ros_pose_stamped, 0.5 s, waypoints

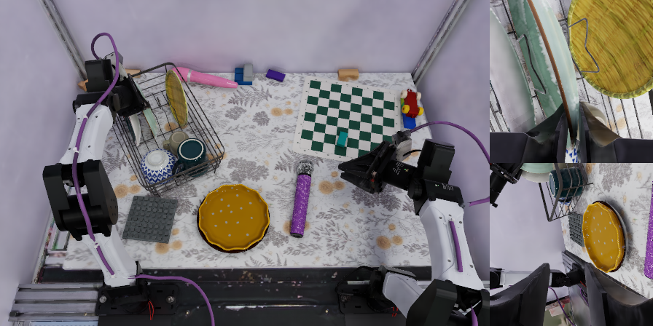R 261 -210 220, 59 73 -35, -13 -35 -93, 36. L 498 316 174, 73 -19 -66, 13 -90 41, 7. Camera -161 46 979, 50 -1 -87, -1 -100 1
right_pose: {position: {x: 0.2611, y: -0.2099, z: 0.2197}, orientation: {x: -0.791, y: 0.226, z: -0.221, w: 0.523}}
right_gripper: {position: 0.0356}
left_pose: {position: {x: 0.4975, y: 0.3162, z: 0.1739}, orientation: {x: 0.899, y: 0.142, z: 0.380, w: 0.166}}
left_gripper: {position: 0.0074}

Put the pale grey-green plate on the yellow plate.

right_pose: {position: {x: 0.2610, y: -0.2099, z: 0.2197}, orientation: {x: -0.791, y: 0.225, z: -0.221, w: 0.524}}
right_gripper: {position: 0.0362}
left_pose: {position: {x: 0.4776, y: 0.3053, z: 0.2126}, orientation: {x: 0.891, y: 0.151, z: 0.384, w: 0.189}}
left_gripper: {position: 0.0000}
